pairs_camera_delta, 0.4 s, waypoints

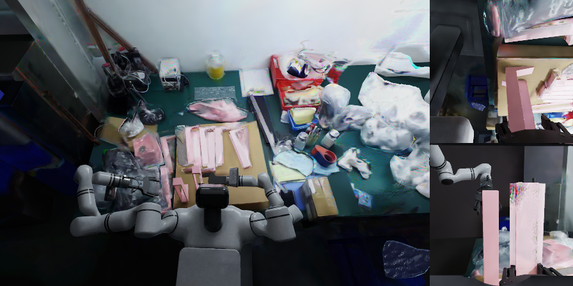R -71 202 1215, -97 2 23, 10 -86 51, 39. L -289 220 1110, 81 26 53, -6 -85 52, 65. Camera 1358, -2 -52 -85

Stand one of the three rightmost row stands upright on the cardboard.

R: position x=+1 y=+1 z=+2 rotation rx=+0.0 ry=+0.1 rz=-0.4 grip=-39 | L: position x=+0 y=+0 z=+0 rotation rx=+0.0 ry=+0.1 rz=+0.0 grip=+1
